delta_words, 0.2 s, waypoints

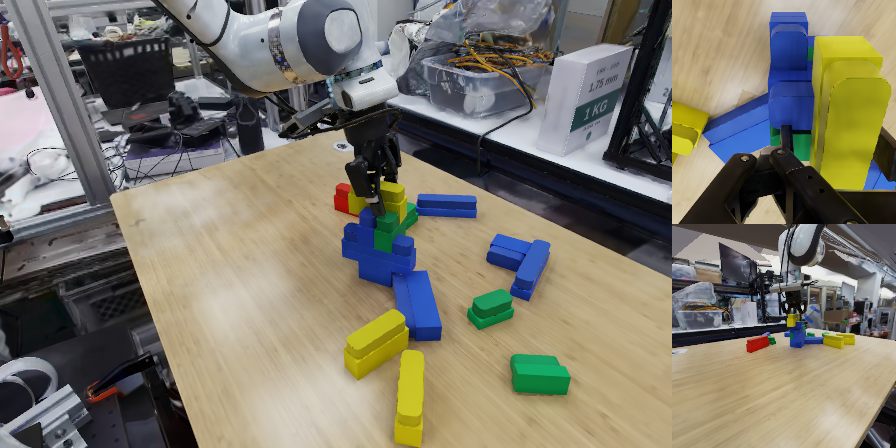R 61 350 594, 22 97 -12, 49 0 87, 58. Camera 494, -4 55 83, 100 6 0

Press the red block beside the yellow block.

R left 2 up 49 away 6 tipaway 1 tipleft 1 close 1
